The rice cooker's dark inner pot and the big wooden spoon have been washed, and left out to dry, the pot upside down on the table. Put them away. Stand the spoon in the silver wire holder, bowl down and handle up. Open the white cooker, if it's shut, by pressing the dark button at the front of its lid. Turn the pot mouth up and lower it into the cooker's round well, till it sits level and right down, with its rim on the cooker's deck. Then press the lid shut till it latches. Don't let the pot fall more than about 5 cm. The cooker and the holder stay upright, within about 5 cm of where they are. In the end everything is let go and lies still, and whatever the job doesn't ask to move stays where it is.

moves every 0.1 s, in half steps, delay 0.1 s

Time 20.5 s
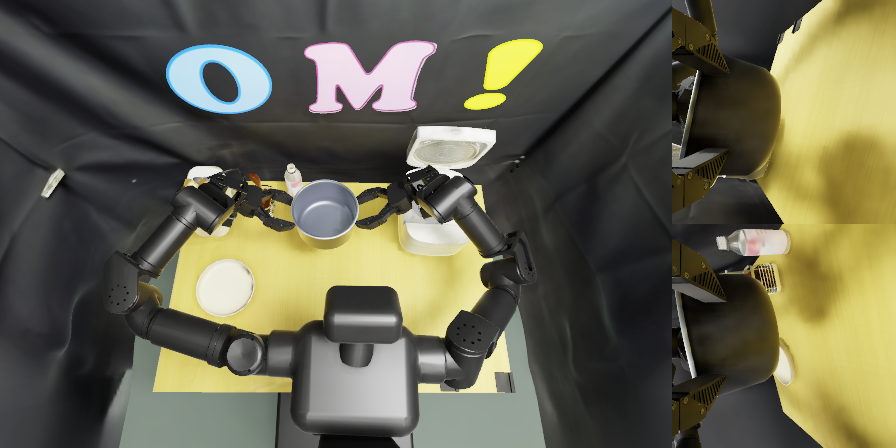C567 R517756365418556488500479402083e618734316 L475756364582557494493520598085e389712291

R462548504532484462500 L484548498527508540500
R465558502526484463500 L488558496519506540500
R469578501517486465500 L496576493512504536500
R473588499511488466500 L500588493506504534500
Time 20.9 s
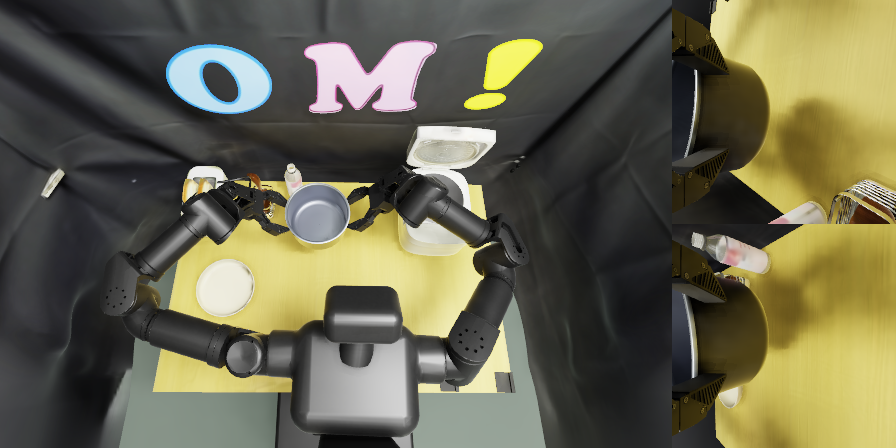C567 R513770369439579495504497400082e610728324 L468770366561579504490503599084e389711292

R477596494506490472500 L505596489502504528500
R479596494504490478500e457496519 L508598490500504522500
R480588492503492486500e469506511 L512590489499504513500
R482574491502494492500 L517580489497506507500
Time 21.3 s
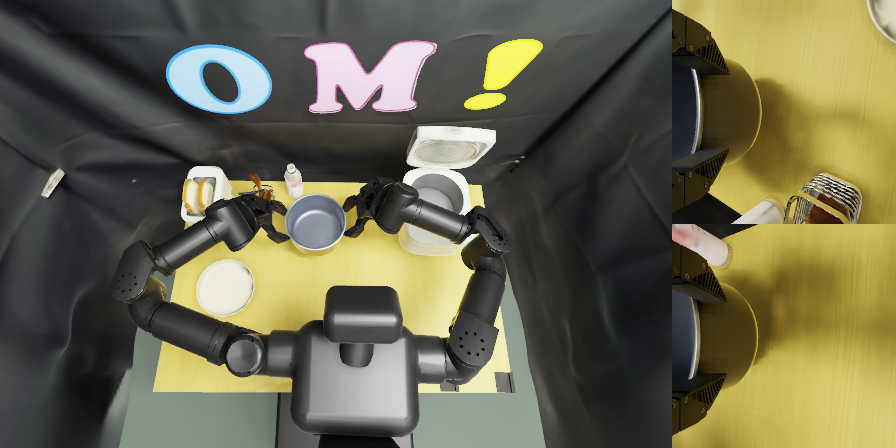C567 R512791370454589497507500400082e603728327 L466790366545589506488499599084e392713297

R482554491 L518558491498506501500
R482538491499494503500 L521540491499506498500
R481518493501494504500 L522520493501506497500
R481508493501496504500 L521510496499506496500
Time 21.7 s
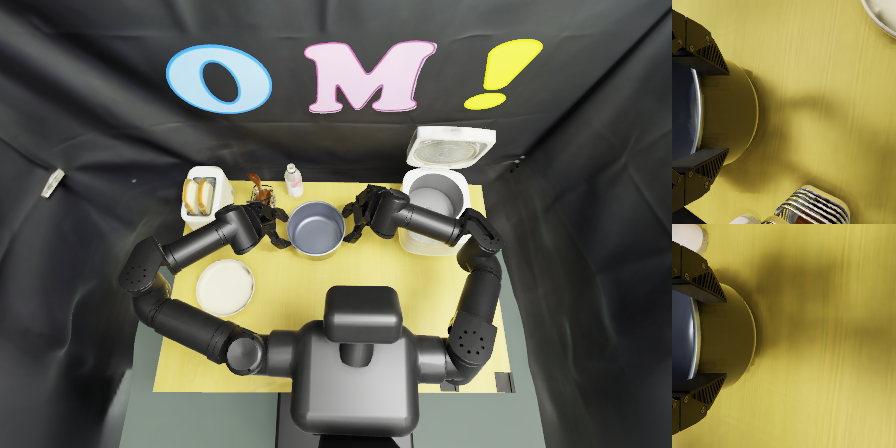C567 R512800370456590496507499400082e601731327 L465800366543590505488500599084e393715299

R481500493 L521502496499506496500
R483498492 L520500494499506496500
R483496492501496504500 L520498494501506497500
R483496492501496504500 L520498494501506497500
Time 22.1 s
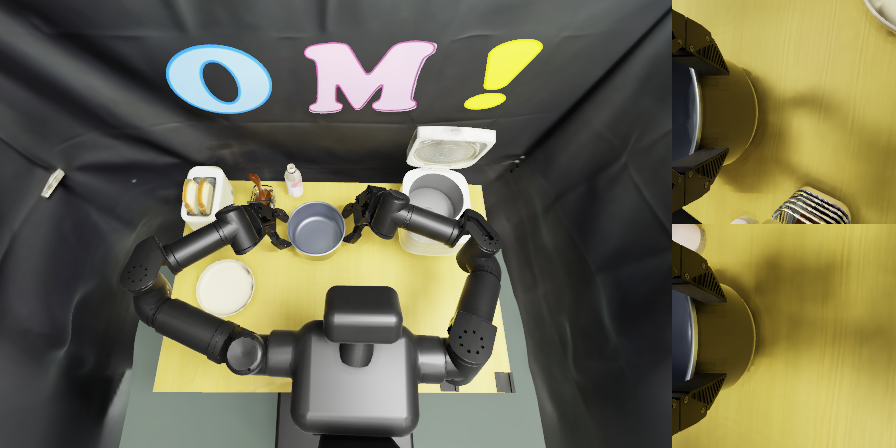C567 R512801370456590497507500400082e601732327 L465801366544590505488500599084e393715299

R482496491501494504500 L519496492501506497500
R482494491499494503500 L519496492501506497500
R483494489 L521496491499506496500
R483494489 L521496491499504496500
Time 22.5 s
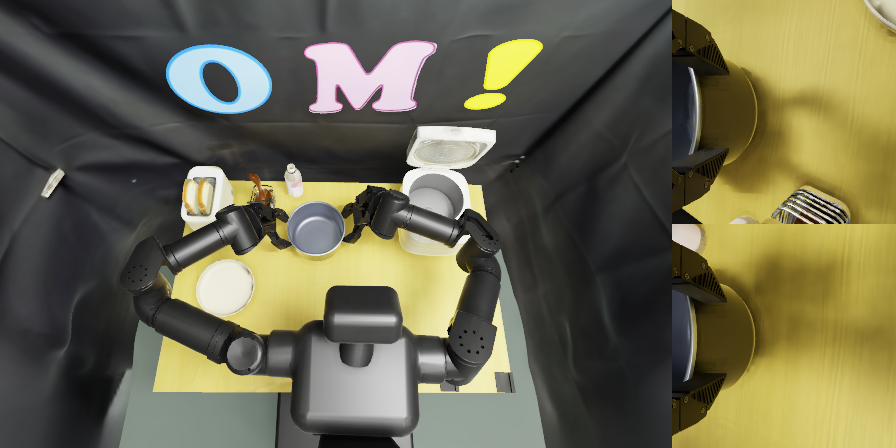C567 R512801370456590497507500400082e601732327 L465801366543590505488500599084e393715299

R483494489 L521496491499504496500
R483494489 L522496493499506496500
R483494489 L520496494501506497500
R483494489 L520496494501506497500
R483494489 L519496492501506497500
R484494491501496504514 L519496492499506496514
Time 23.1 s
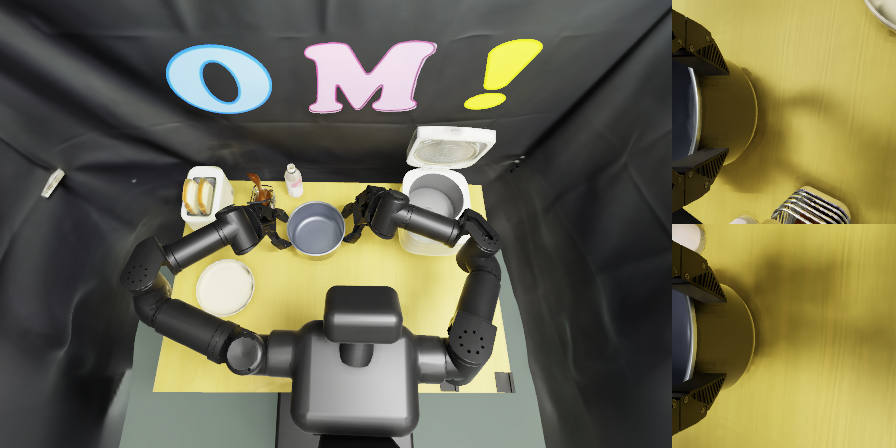C567 R512801370456590497507500400082e601732327 L465801366544590506488500599084e393715299

R486494490 L516496492499506496500
R493492493 L507494493
R502492496499498503496 L498492497500502500496
R517484501500500500494 L486476500500502500494
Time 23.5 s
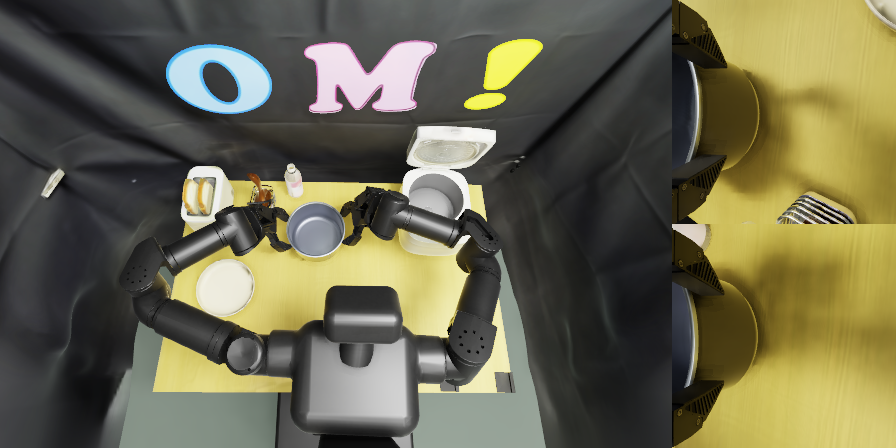C567 R510801369455589496509500400094e602731327 L466801364545589504490501599096e392715297

R524474503500500500495 L478462500502502499494
R526452502503498501491 L474432501
R526436502503498501493 L474410498
R516432492509488499481 L472386497
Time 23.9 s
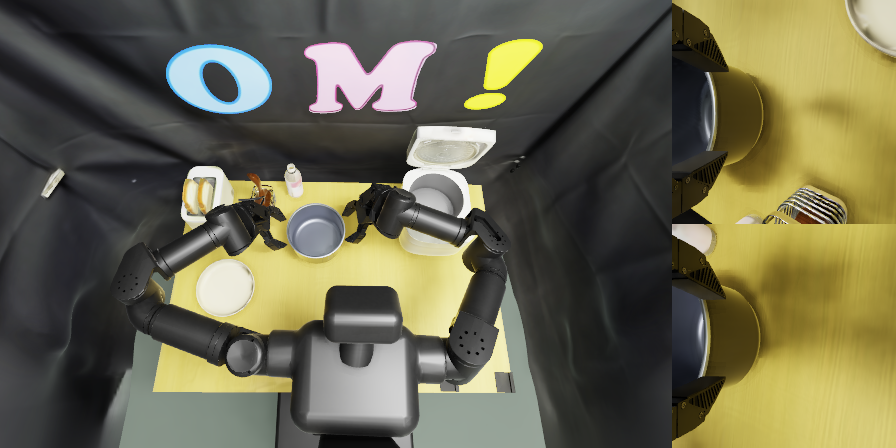C567 R514792368455589495511500401084e606727326 L461789363546589503491502600090e390712293

R506436484515478497484 L469374489
R498458468524464496475 L469384489
R493478461530456494482 L469398489
R492496448530450494478 L476430489
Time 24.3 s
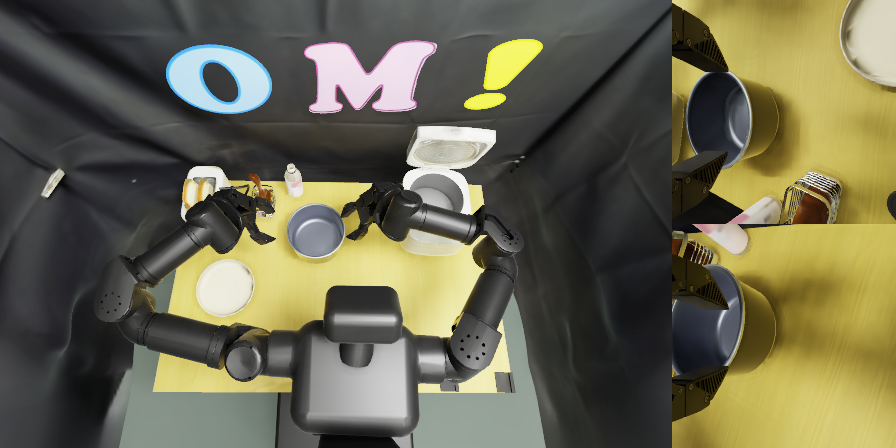C567 R514783363457590500534516407059e610720326 L455766359546589503491502600090e387708286

R488502446532446493485e523454494 L483452497
R492506452529454493490e517446496 L492478498
R496502462526462495500 L497490502
R499502474517474496500
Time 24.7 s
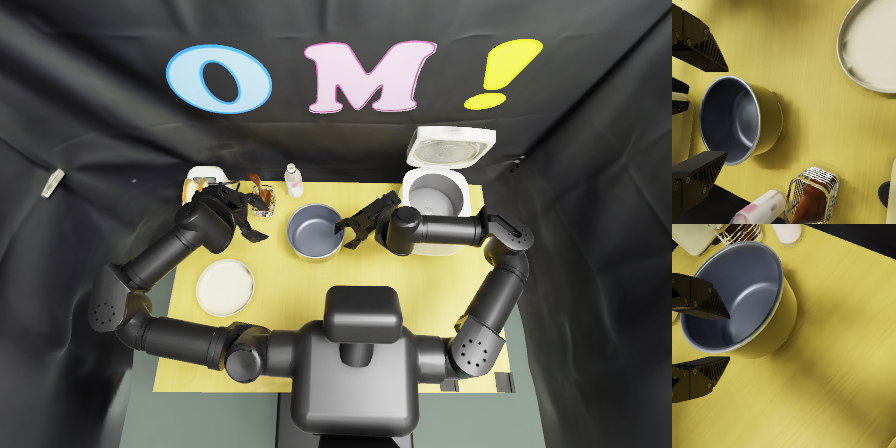C567 R510782353459591505564532430044e613713325 L453761358546589504491500600090e386707284

R499502481511482498500e503464501
R502502492506492498500e500468500
R506500501
hold
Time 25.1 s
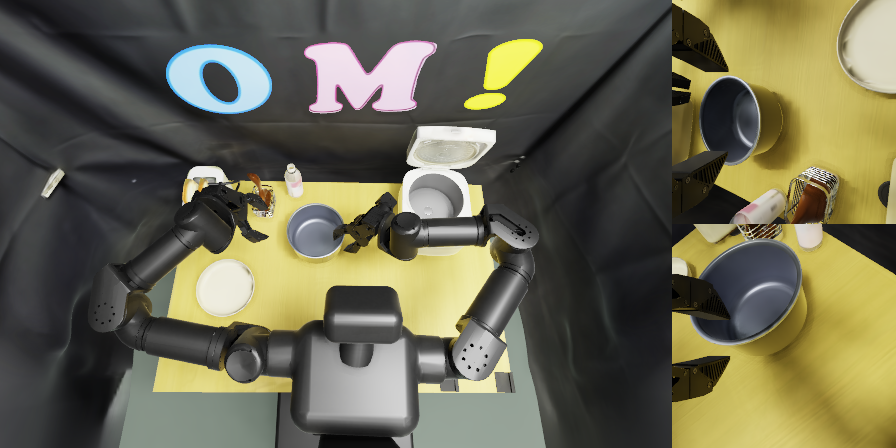C567 R510783351460592506569534436044e613708325 L453760358546589504491500600090e386707284

hold
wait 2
R497510499
R493520497
R487538494500500500486
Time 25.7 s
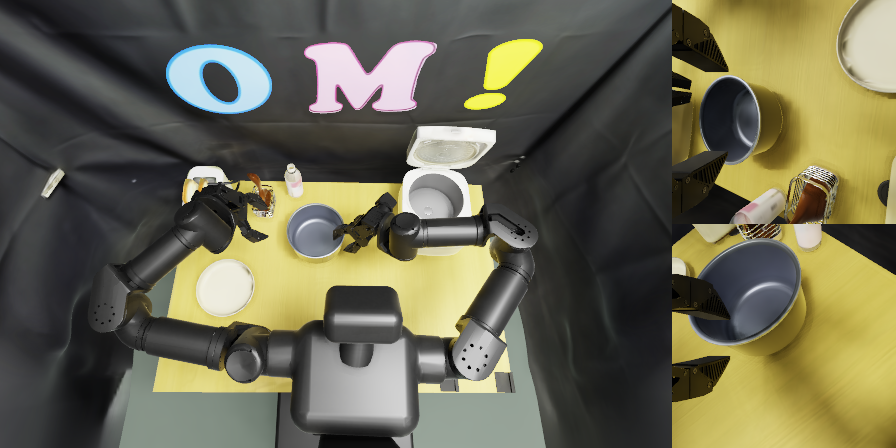C567 R509784351460591506569535436044e612708326 L452760358545589504491500600090e386707284

R481550493500500500486e472492516
R480554492497500499488e468486517
R484546498499498498494
R488532501
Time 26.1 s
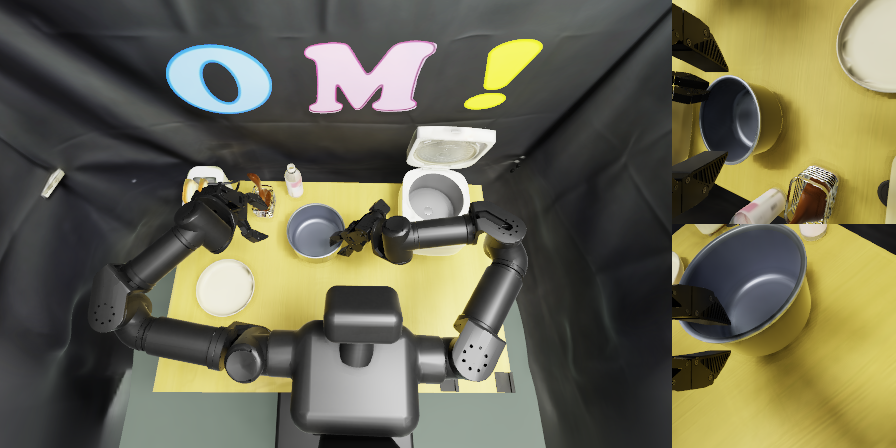C567 R505794351460591506569535436029e608708328 L452760358545589504491500600090e386707284

R493522497
R497510499500500500471e489486505
R497504499500500500471e491484504
R501500502501500497481
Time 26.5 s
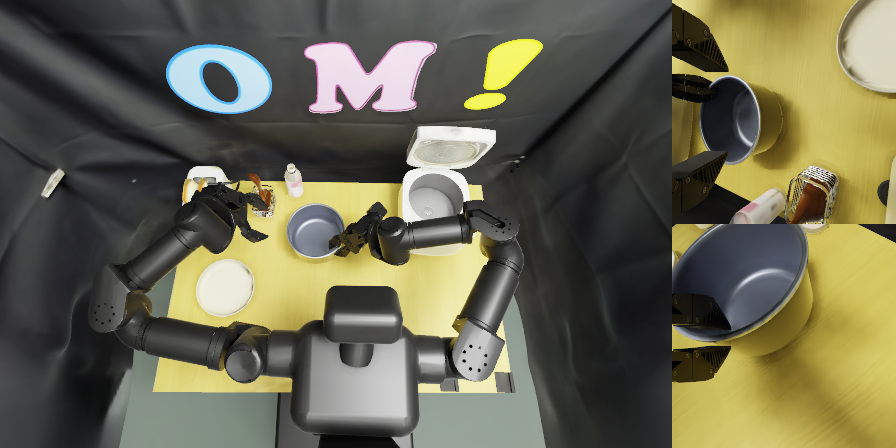C567 R505797350460591506569534436012e606708329 L452760358545589504491500600090e386707284

R499498503502500499489
R499498503500500500489
R499498503500500500489
hold
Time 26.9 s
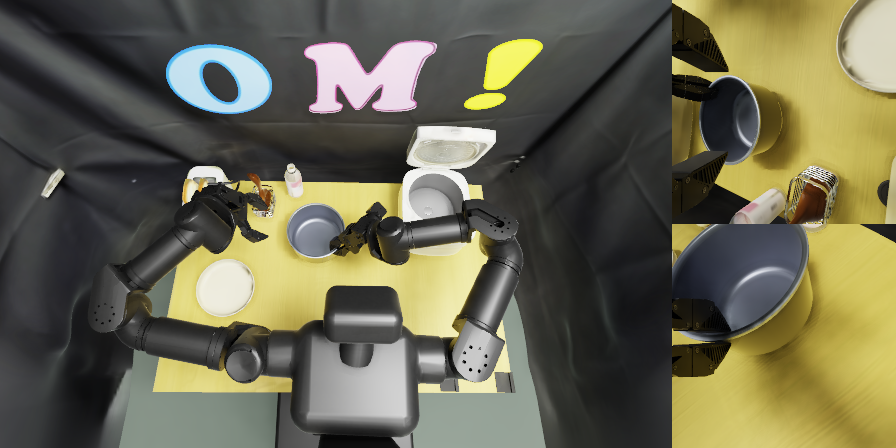C567 R504797350460592505569534436012e605707329 L452760358545589504491500600090e386707284

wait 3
R499490503
R498480501
R503458505
R510440508
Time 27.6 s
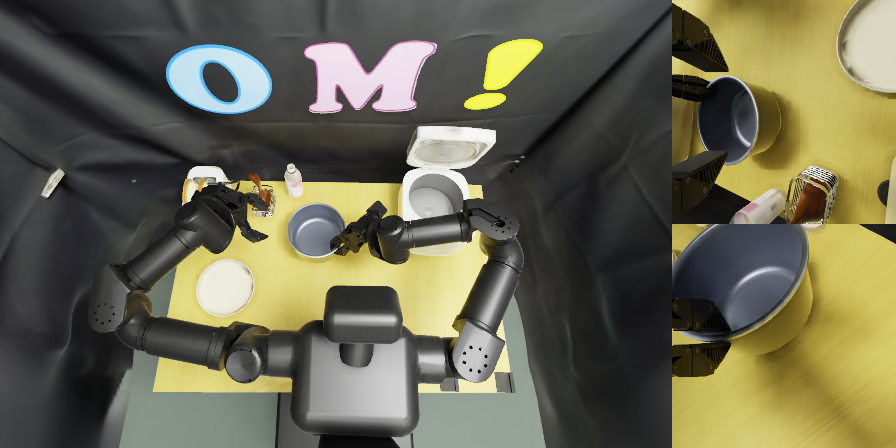C567 R505794350461592505569532436012e607705328 L452760358545589504491500600090e386707284

R524420515e534448479
R537404519e545442470
R559400531
R570404537
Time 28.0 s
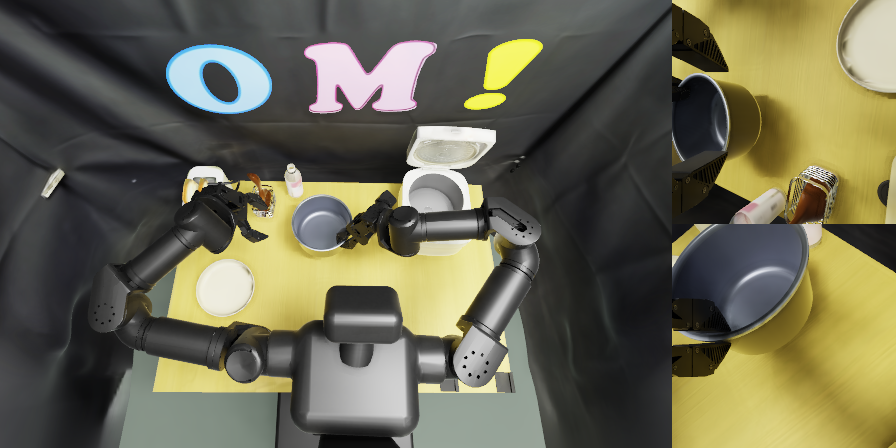C567 R514777353461592504570532436012e614697323 L452760358545589504491500600090e386707284

R583414541
R589422544
R600432549
R605438550
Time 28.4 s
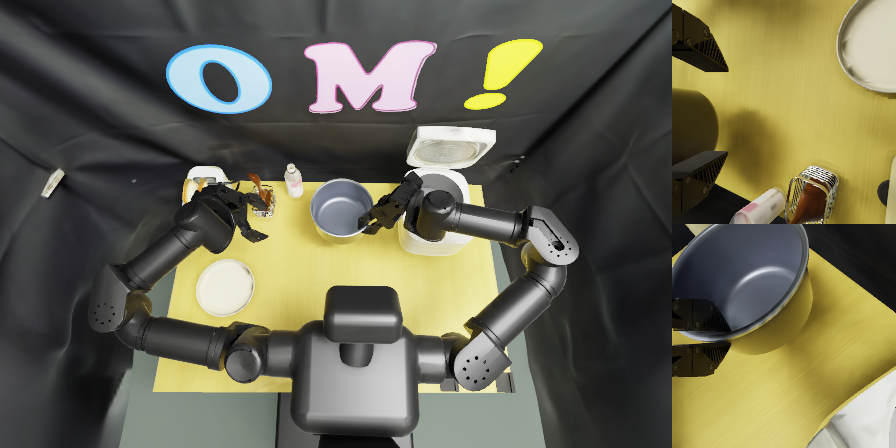C567 R532762360461592504570532437012e627693312 L452760358545589504491500600090e386707284

R608442551
R607444549
R608450543
R612456538
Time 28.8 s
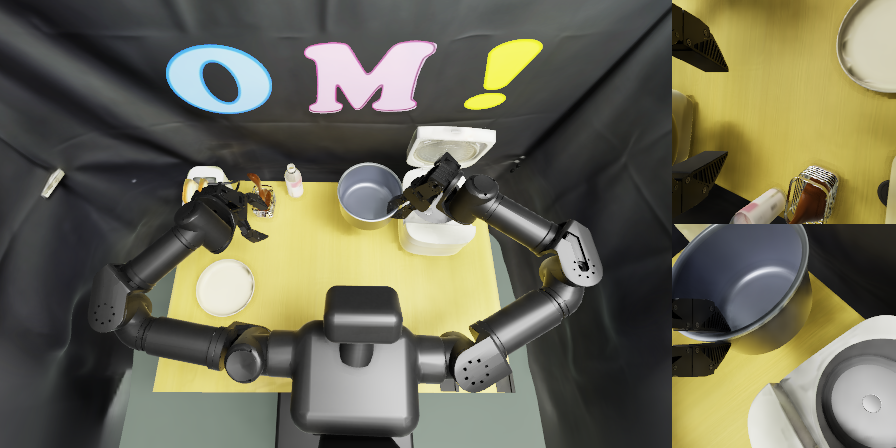C567 R555752368461592504570533437012e636695303 L452760358545589504491500600090e386707284

R617466528
R620474521
R621486513
R621492508
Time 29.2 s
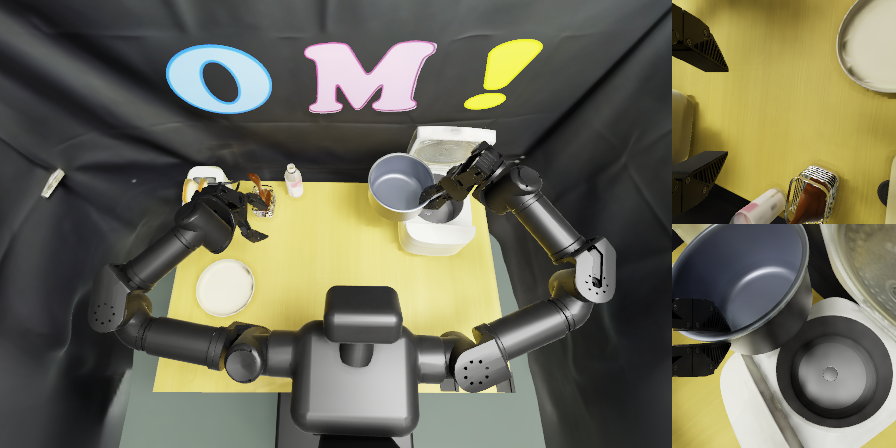C567 R579748372461592505570533437012e641697296 L452760358545589504491500600090e386707284

R616498509
R611502512
R592512516
R576522517
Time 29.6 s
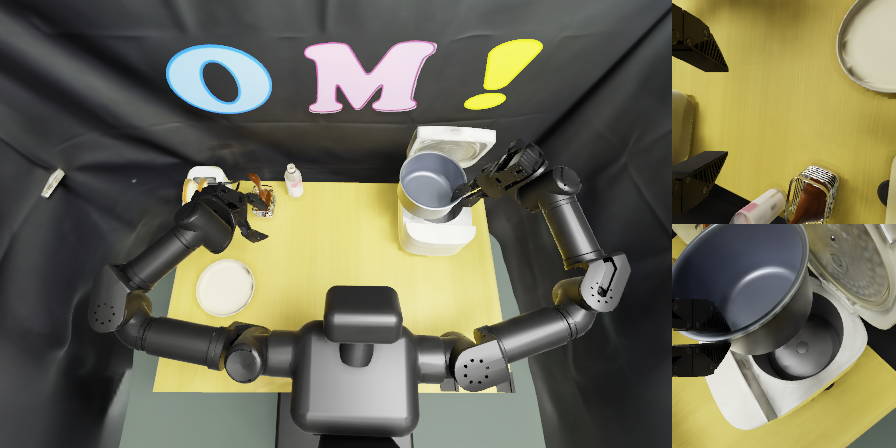C567 R602748375461592506570533436012e642700293 L452760358545589504491500600090e386707284

R550528514
R532528512
R511524509
R500520507
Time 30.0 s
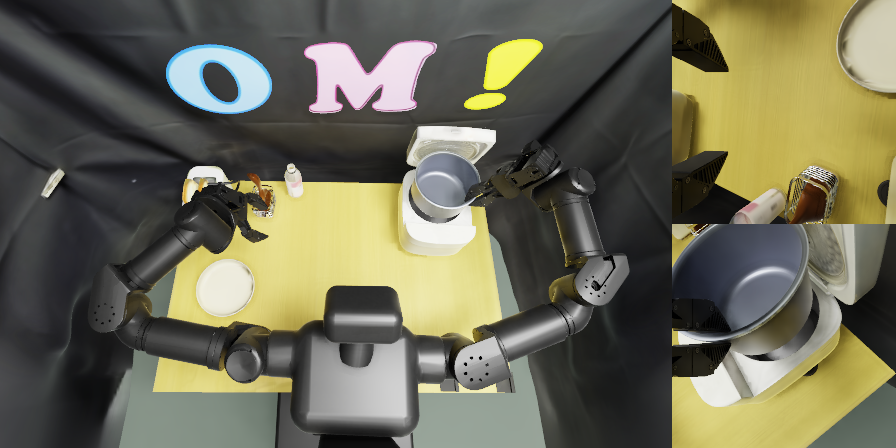C567 R611754377461592506569533436012e642701295 L452760358545589504491500600090e386707284

R493508504
R494500502
R496498501
R496498501
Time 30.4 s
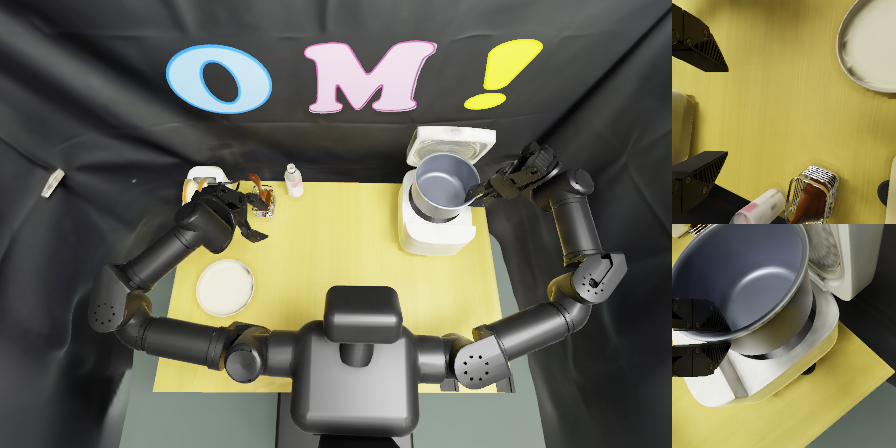C567 R611756377461592505569533436012e641702296 L452760358545589504491500600090e386707284

R494498502
R494498502
R496498501
hold
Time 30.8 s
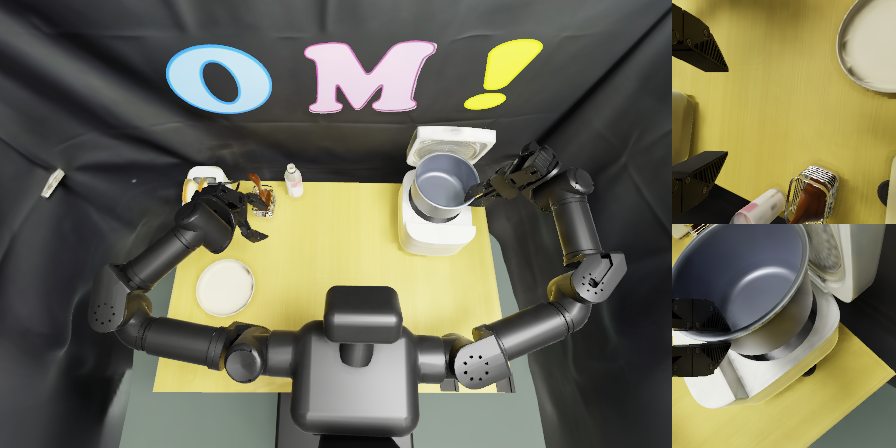C567 R610755378461592506569533436012e641702296 L452760358545589504491500600090e386707284

hold
R500502500
R500504500
R502512499
R503520501
R504528499
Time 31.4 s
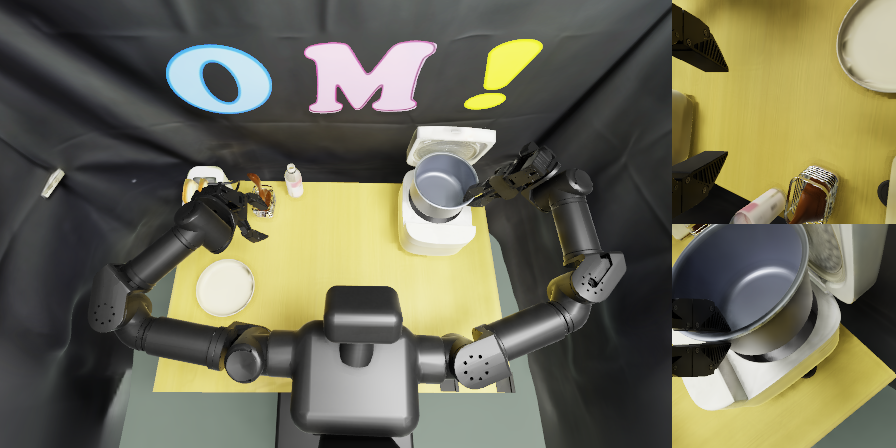C567 R610757378460592506569534437012e641702296 L452760358545589504491500600090e386707284

R504532499
R503534498
R505536497e498496501
R505538497e498496501
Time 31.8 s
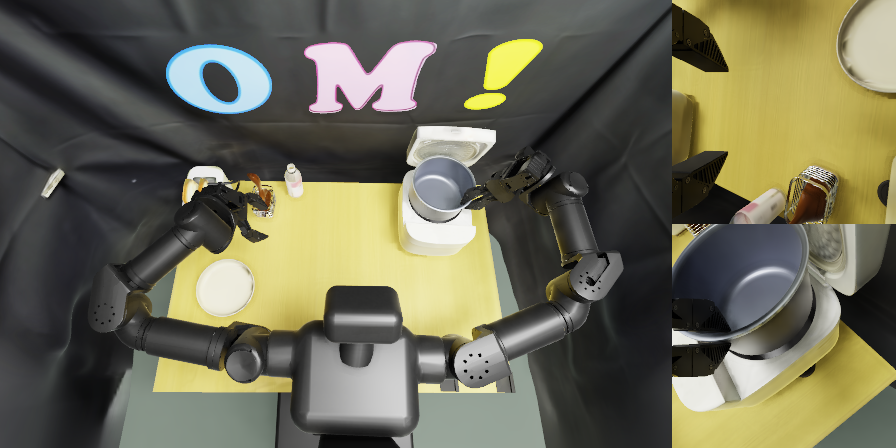C567 R610764378460591506569535436012e641703296 L452760358545589504491500600090e386707284

R507536500
R503534501
R502536499
R501536497
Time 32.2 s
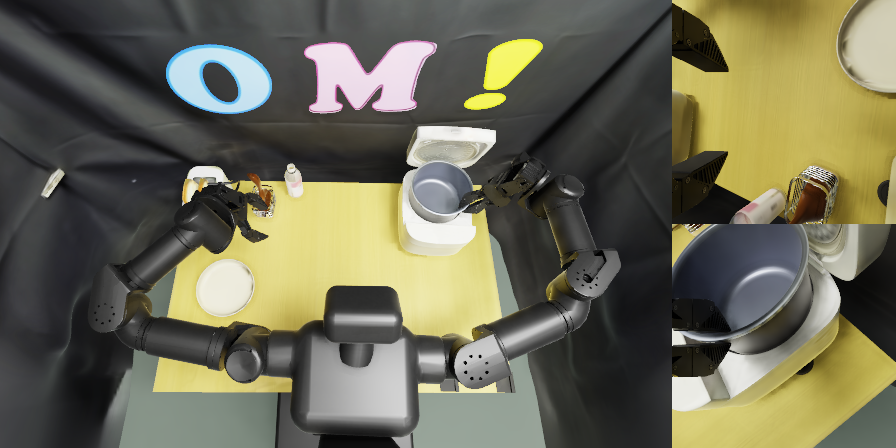C567 R610771378460592506569534436012e641704297 L452760358545589504491500600090e386707284

R501536497
R502536499
R502536499
R501532497
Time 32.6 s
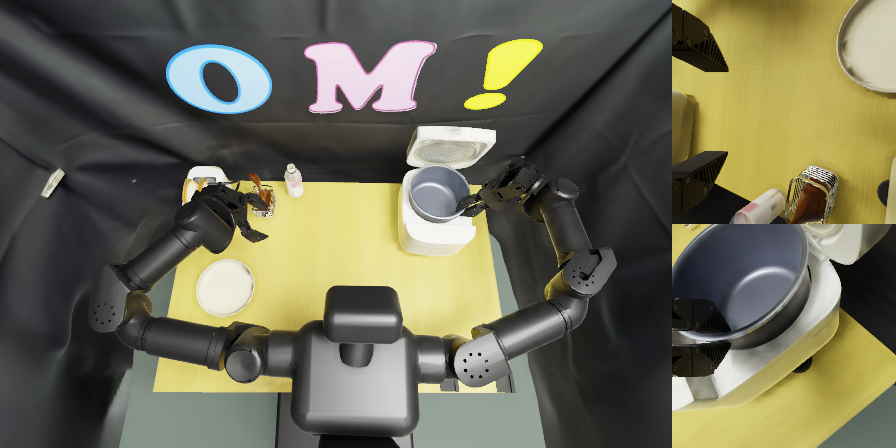C567 R610777378460592506569534436012e641705297 L452760358545589504491500600090e386707284

R501528497
R502520499
R502514499
R502506499
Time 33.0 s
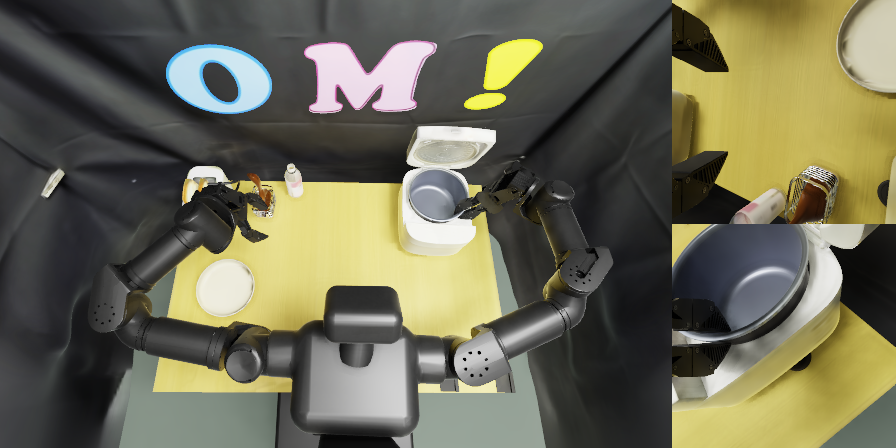C567 R610781378460592506569534436012e641706298 L452760358545589504491500600090e386707284

R502504499
hold
hold
R502502499500500500514
hold
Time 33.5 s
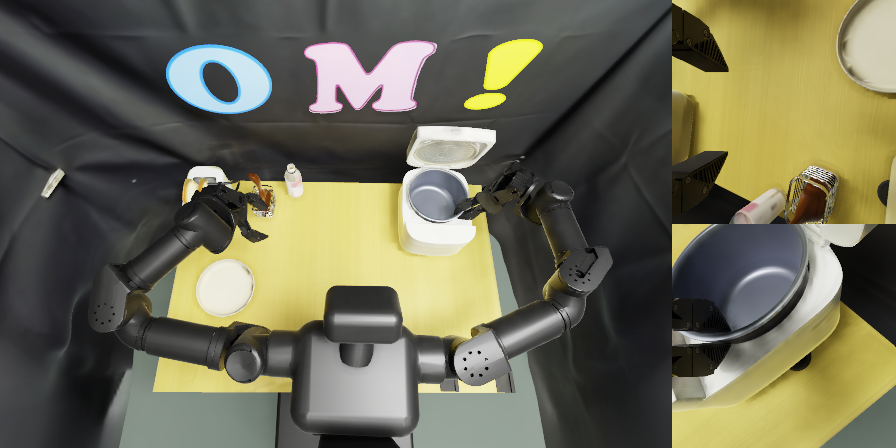C567 R610781378460591506569534436013e640706298 L452760358545589504491500600090e386707284

R503502498
R503502498499500498494
R503504498499500498490
R502502499500500500492
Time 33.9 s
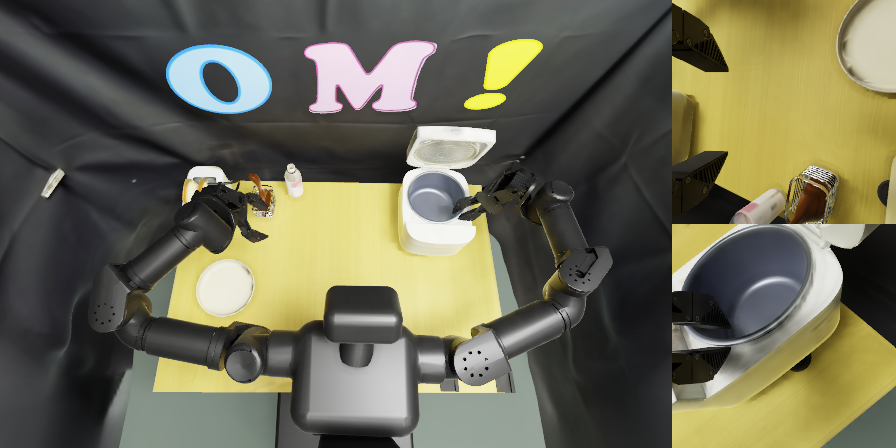C567 R611781377461592505569534436018e641706298 L452760358545589504491500600090e386707284

hold
hold
hold
hold
R497500502501500502510
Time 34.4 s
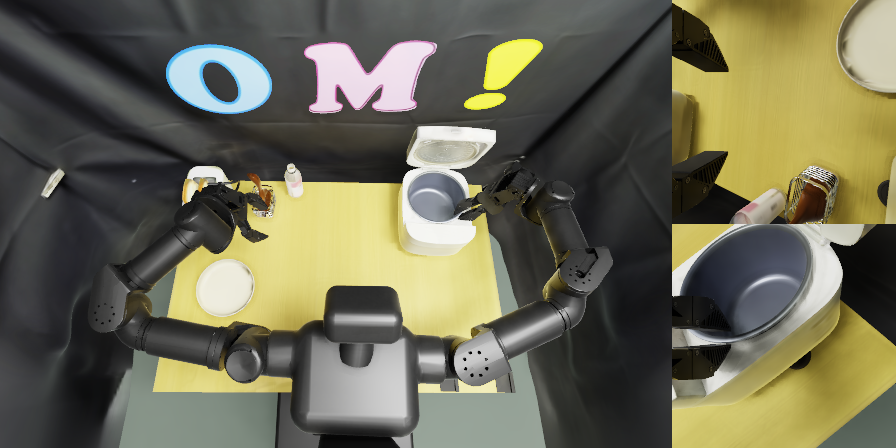C567 R611782377461592505569534436016e641706298 L452760358545589504491500600090e386707284

R498500501501500502510
R498500501500500500518
R502502499499500498513
R506492498499500498508
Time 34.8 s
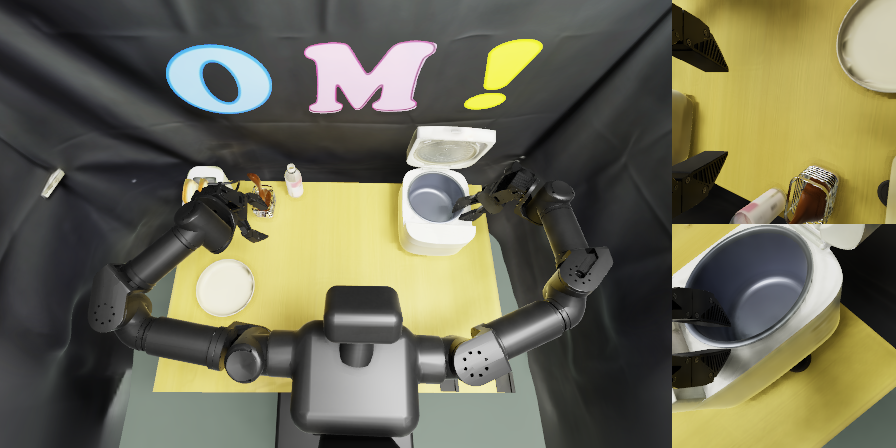C567 R610781378460591506569535437032e641706298 L452760358545589504491500600090e386707284

R512482497
R514456500498504501495
R520438501499508503495
R513414513501520504488
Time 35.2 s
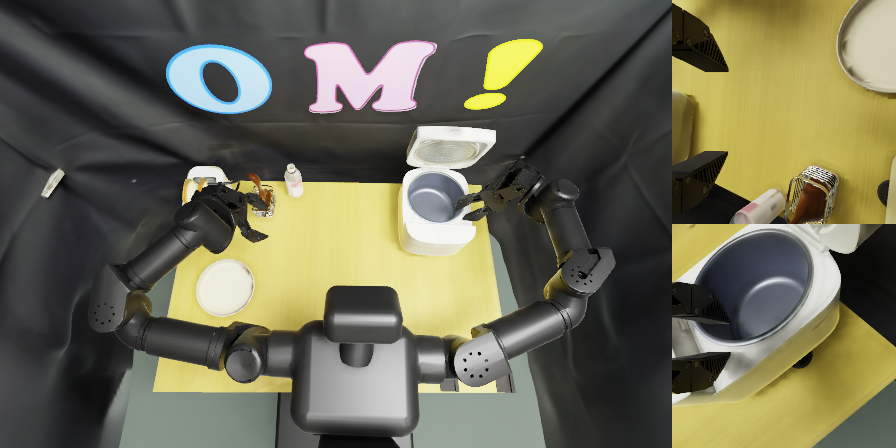C567 R613774377460591505568534435031e641704296 L452760358545589504491500600090e386707284

R507398517499530506490
R486382526498542508484
R475378531498552511488
R466372532498556511487
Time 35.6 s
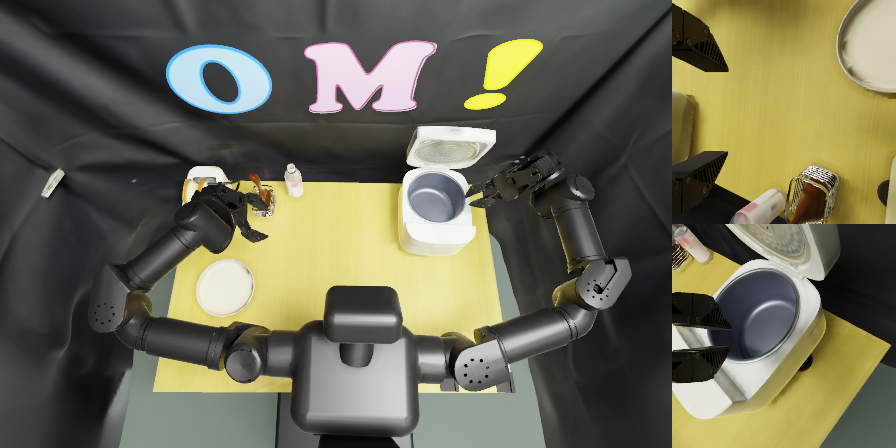C567 R612753382458590515542534416015e643700291 L452760358545589504491500600090e386707284

R466372532496558512492
R464374536497558514488
R466378539496558512492
R474394555497558517500
